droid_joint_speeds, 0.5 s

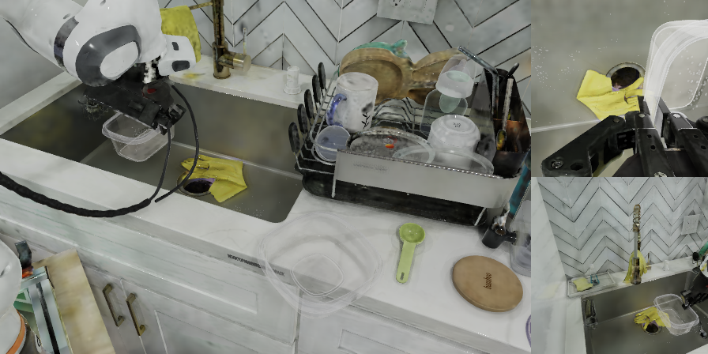R joints 32 -14 5 -150 19 152 -10, 381 303 52, 13 27 -95, -52 84 17, 12. Camera 166 -468 562, 40 65 -64, 85 -52 0

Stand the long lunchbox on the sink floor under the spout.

[0.07, 0.37, 0.02, 0.21, 0.12, 0.11, -0.31, 1.00]
